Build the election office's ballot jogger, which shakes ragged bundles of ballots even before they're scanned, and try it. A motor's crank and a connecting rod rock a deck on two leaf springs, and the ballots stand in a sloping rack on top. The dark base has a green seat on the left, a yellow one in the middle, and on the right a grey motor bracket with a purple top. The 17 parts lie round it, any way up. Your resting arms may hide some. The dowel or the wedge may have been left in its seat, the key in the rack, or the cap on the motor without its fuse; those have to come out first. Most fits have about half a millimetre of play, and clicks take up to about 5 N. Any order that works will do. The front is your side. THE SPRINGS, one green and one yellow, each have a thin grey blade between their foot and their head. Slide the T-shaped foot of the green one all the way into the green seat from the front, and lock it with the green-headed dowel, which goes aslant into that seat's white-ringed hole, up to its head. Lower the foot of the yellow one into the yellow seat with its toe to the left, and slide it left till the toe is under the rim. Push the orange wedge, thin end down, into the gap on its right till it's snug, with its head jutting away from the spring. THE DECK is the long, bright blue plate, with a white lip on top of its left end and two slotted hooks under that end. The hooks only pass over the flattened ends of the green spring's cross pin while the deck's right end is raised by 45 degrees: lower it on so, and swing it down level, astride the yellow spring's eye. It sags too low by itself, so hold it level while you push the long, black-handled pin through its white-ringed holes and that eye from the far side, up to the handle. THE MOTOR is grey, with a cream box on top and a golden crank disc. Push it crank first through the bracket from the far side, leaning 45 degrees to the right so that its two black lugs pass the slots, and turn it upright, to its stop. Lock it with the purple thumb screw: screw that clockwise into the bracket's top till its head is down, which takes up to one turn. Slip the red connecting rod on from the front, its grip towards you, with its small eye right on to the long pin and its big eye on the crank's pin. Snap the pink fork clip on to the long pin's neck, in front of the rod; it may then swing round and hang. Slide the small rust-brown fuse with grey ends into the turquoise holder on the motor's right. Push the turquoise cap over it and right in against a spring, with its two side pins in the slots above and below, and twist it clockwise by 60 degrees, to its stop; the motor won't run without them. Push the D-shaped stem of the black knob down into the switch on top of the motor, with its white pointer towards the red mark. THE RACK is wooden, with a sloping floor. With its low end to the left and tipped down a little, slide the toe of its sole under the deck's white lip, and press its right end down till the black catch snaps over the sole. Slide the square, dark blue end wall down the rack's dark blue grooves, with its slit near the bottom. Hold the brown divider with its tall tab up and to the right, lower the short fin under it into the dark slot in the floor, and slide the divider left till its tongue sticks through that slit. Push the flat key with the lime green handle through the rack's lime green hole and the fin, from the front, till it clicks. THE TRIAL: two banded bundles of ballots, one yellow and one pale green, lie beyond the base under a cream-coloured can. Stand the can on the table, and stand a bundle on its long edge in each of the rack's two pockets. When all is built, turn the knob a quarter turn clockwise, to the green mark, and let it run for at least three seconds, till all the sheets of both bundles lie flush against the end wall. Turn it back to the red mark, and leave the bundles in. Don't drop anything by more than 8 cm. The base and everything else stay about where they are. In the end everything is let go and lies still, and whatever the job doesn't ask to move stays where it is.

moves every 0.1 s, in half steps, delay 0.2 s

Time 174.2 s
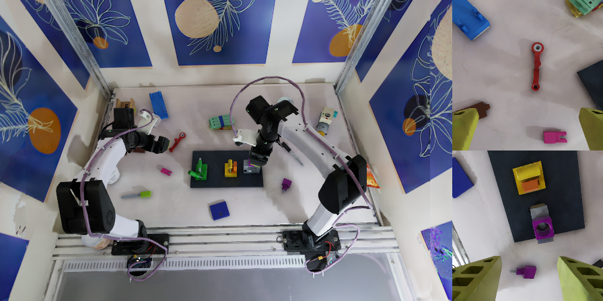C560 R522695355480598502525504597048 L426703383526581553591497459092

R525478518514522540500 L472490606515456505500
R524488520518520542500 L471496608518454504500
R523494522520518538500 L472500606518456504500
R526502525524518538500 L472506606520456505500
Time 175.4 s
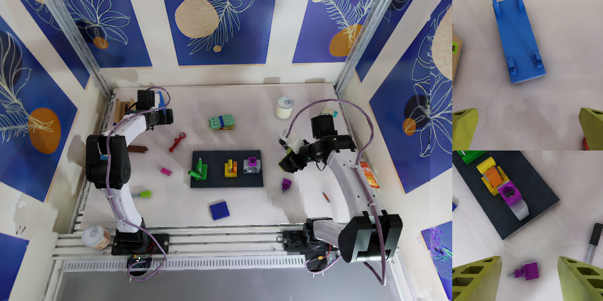C560 R546697353450581531559505581048 L419715420494577564600501509092

R526510515528506516500 L477516586521466501500
R515506514523502511500 L480516575521470503500
R512508512519502507500 L483512569519476502500
R507506512517502506500 L485508555516480503500
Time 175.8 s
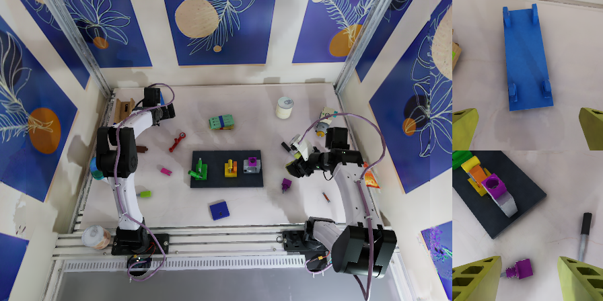C560 R553701352449575541566504575048 L417721431485574566597499523092

R502502514515498505500 L484506548514484504500
R499498517515496505500 L482504542514486504500
R499496517515496505500 L481506540512488503500
R499496517515496505500 L481508535511490505500
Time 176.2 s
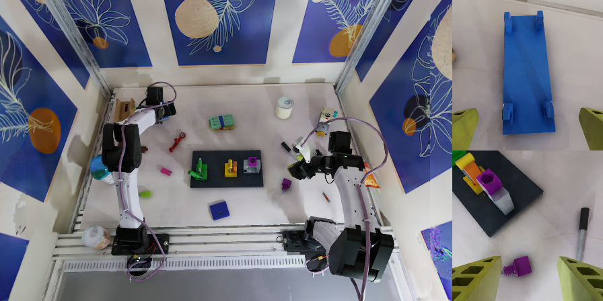C560 R555703352449574543568504573048 L416724436482572567596498528092

R499496517515496505500 L479508534509490504500
R496496518515496505500 L478504532511490505500
R497496516514496504500 L478504532511490505500
R498494514512498503500 L477506529509490504500
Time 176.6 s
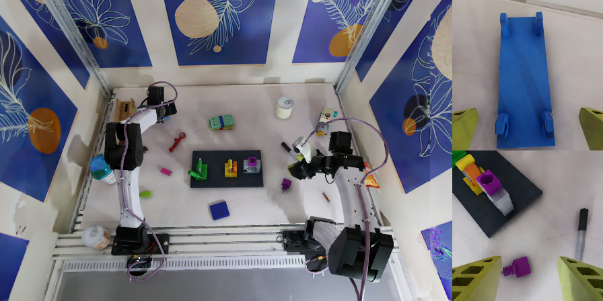C560 R555703352448573544568503574048 L417726439482572567596498528092

R499494511509498500500 L477504529508492506500
R499496506 L479502525508492506500
L481500522508492506500
L482498520508492506500
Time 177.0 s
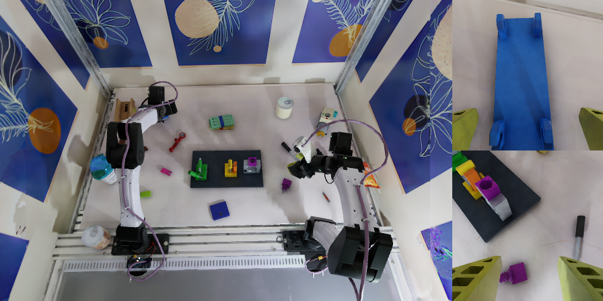C560 R555702354447570547567501575048 L417727441482571568596498528092

L482498520508492506500
L480498519508492506500
L482500516506492505500
L485498508505494503500
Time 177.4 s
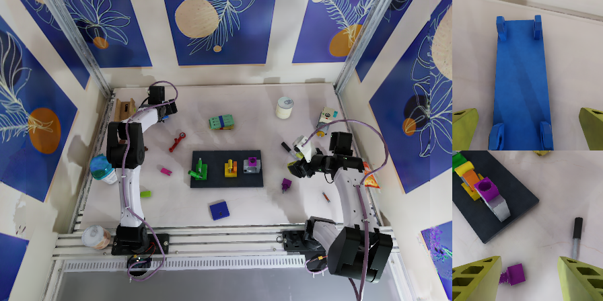C560 R555702354447570548566499575048 L416727441481571568596498529092

L488496506504496502500
L494494504
L495496502
hold
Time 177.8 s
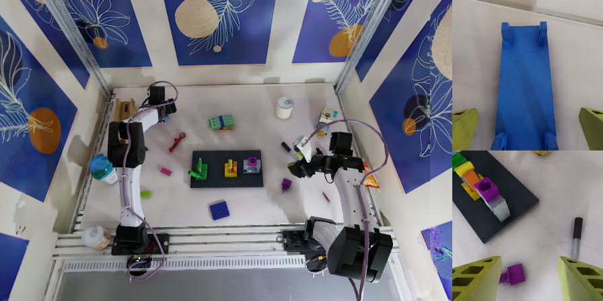C560 R555702354447570548566499575048 L415727443478569569595499531092

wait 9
L502504501
L500506504
L495514511
L490522515
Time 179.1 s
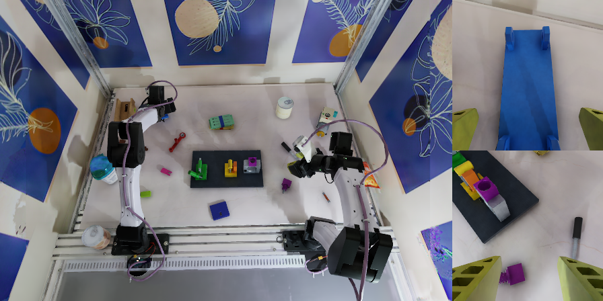C560 R555702354447570548567499575048 L414726444477568570595499532092

L489528519
L491528518
L497524512
L501520507
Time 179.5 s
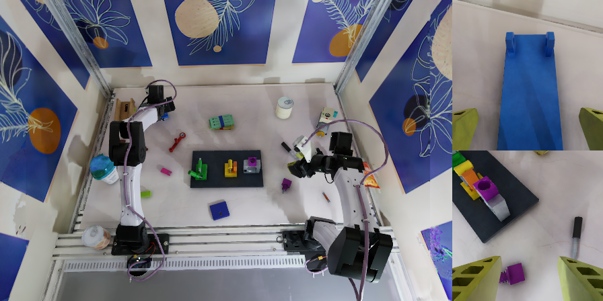C560 R555702354447570548567499575048 L412729447476567570594499533092

L501518507
L500518509
L499520506
L498524504495504502500
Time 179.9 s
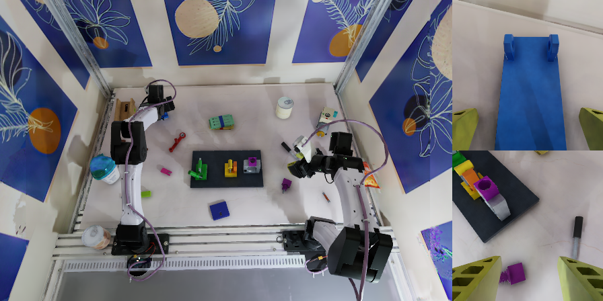C560 R555702354447570548567500575048 L411730449476567570594498533092

L502522501495504502500
L502520501495504502500
L503514499495504502500
L504510497
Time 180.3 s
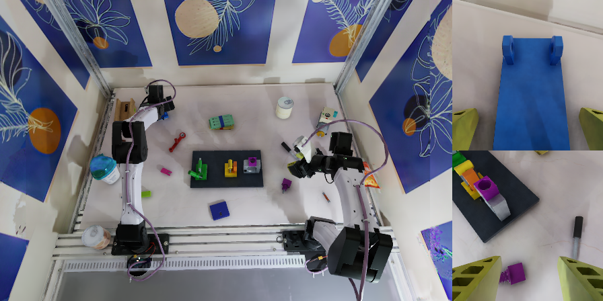C560 R555702354447570548567500575048 L411732451476567570594498534092

L503508495495504502500
L503510493495504502500
L503510493495504502500
L503510493495504502500
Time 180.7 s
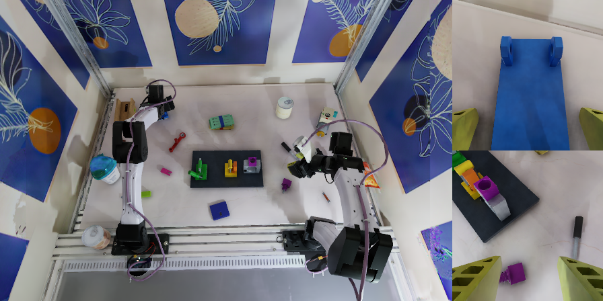C560 R555702354447570548567500575048 L411732451476567570594498534092

L503510495495504502500
L503508495
L502508496
L501506498
L501504498
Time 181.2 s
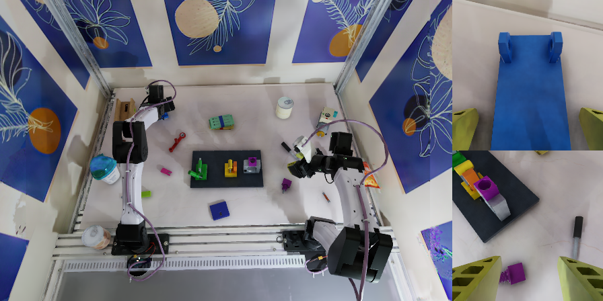C560 R555702354447570548567500575048 L411733451477568570595499532092

L501504498
L501504498
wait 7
L500502500500500500460
L501504498500500500460
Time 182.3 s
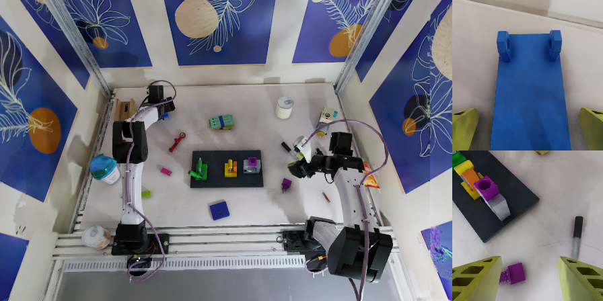C560 R555702354447570548567500575048 L411733451477568570595500532092

L500502500500500500460
L498502499500498500460
L498502499500498500460
L500502500500500500460
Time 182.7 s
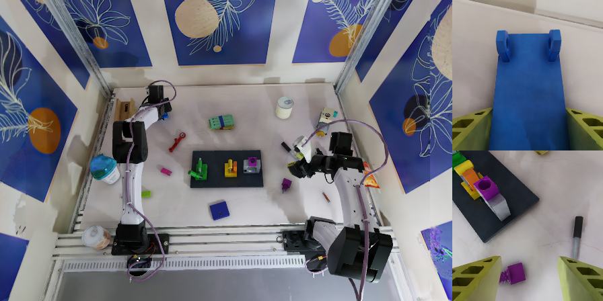C560 R555702354447570548567500575048 L411733451477568570595500532060

hold
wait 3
R492494498490506506540 L500498496498500499490
R484490497482510514540 L499492493496500500490
R479482499476512517522 L503470495
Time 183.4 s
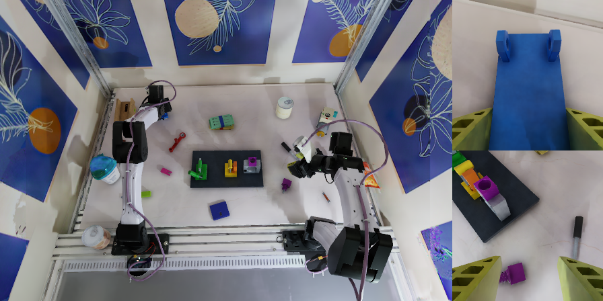C560 R555702354447570548567500574058 L411733451477568570595500532060

R476472504475512519500 L506448496499502502490
R475466510475512519500 L521424492504510506490
R473468509475512519500 L535398488510516511490
R478476505480510515500 L533396487513516510490
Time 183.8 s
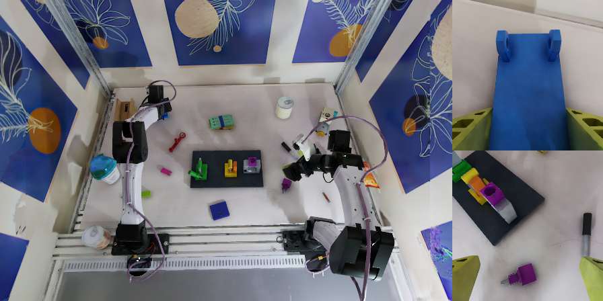C560 R553701353445571544570511571089 L411733451477568569595500532060

R472470507476510517500 L551386478518522513490
R466460511473512520500 L565374475525526516490
R462454515470512521500 L571362472532530517490
R471464510478510518500 L557364496533524514490
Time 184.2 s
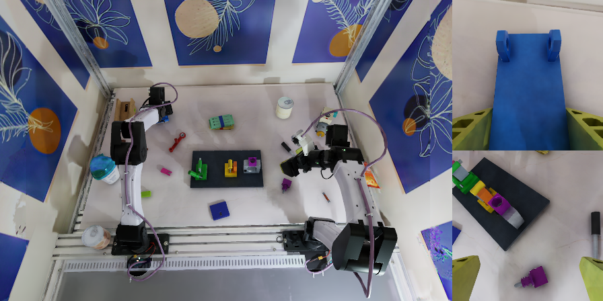C560 R550697354443572540573522565089 L414733444478570568597506525060

R471466506476510517500 L556362498536522513490
R468466507472510518500 L555364491539522512490
R459456512468510520500 L562370467535526515490
R466464511476508517500 L554372484534520512490
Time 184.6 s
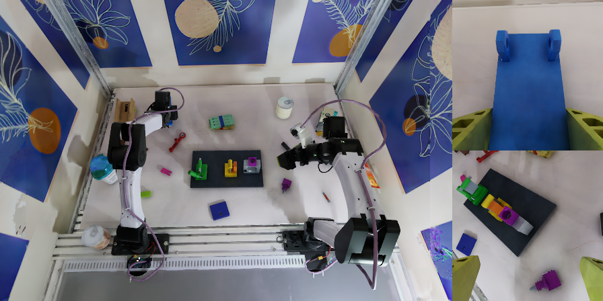C560 R546692356440572535574533559089 L423728437483568571598512513060

R468464507474508518500 L559366488537522511490
R466464506470510517500 L558364485539522512490
R460456510466510519500 L561370465536524513490
R466466506473508516500 L551376482535518510490
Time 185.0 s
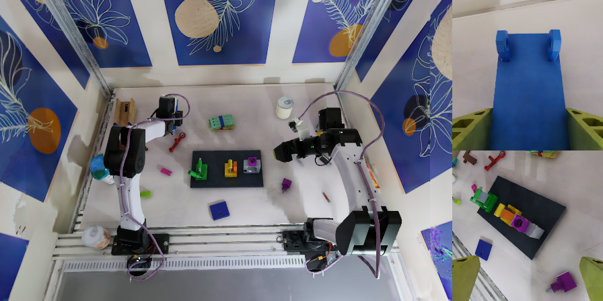C560 R542688357438572530575543551089 L431725429488565575599517502060

R467466504471508515500 L552376483536518508490
R464464505468510516500 L552376478538518509490
R459456512465510517500 L558380461537520511490
R465466508473508514500 L549384477536516508490
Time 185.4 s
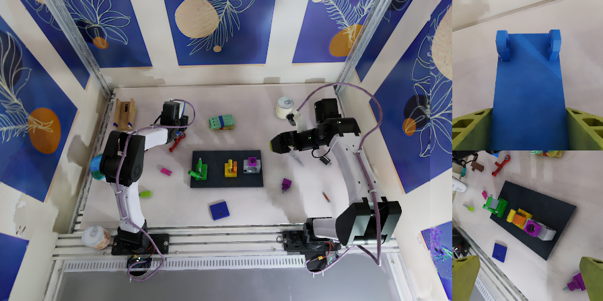C560 R538682359435572525574552542089 L439721422493562578597522491060

R466472506472508513500 L552378478537516506490
R463474507469508514500 L551380476539516507490
R458470513466510515500 L557382459538518509490
R466476511474508512500 L548386474535514506490
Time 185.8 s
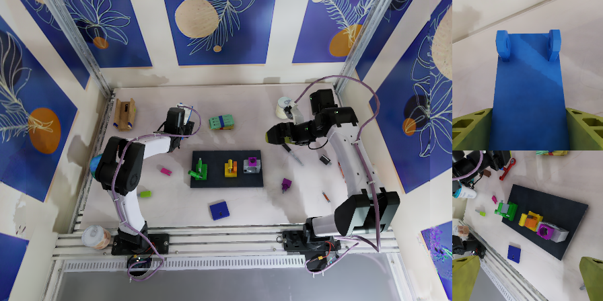C560 R534677361433572520573560532089 L446717414498558581594528481060

R467484509472508511500 L550384475536514504490
R465488508470508512500 L549384472536514504490
R458488513465510512500 L556388456535516506490
R466492511472508511500 L547394471534514503490
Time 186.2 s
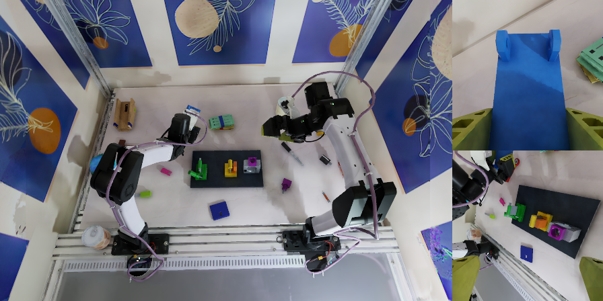C560 R531674362431571515572565522089 L454713407503555584590535474060

R464492510471508510500 L547392471535512501490
R464494510469508510500 L545392466535512501490
R456494512464508510500 L556390451537516502490
R465498508470506508500 L547394467534512498490
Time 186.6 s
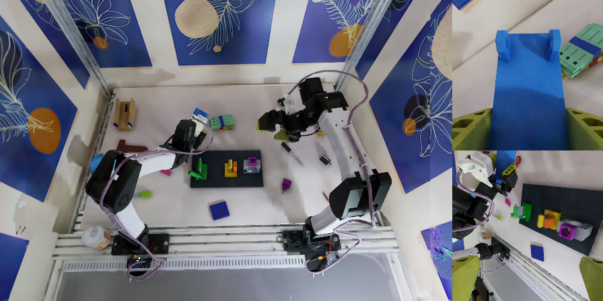C560 R527674364430570510571570511089 L462709399509551586585541467060

R467498504468508507500 L545392470535512497490
R465496503465510508500 L542394467535510497490
R459494507463510509500 L554394451536514499490
R466498506468508507500 L544398463531512495490
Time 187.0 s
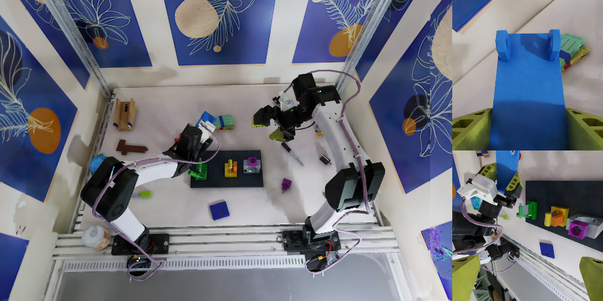C560 R523673366429570504570571499089 L470705392515547587579547461060

R466500506466508506500 L543396465532510493490
R464498505464508505500 L542398462532510493490
R459498507460508505500 L553396450534512494490
R466500502467506504500 L543402461530510492490
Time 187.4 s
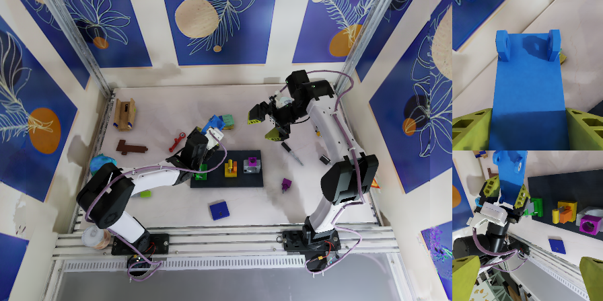C560 R519673368428569499569572487089 L478702384521543588573553457060

R466502502465508503500 L540400463531510490490
R465500503463510503500 L536402462529508490490
R461500508463510503500 L544402454529510490490
R467504504468506502500 L535406464527508486490
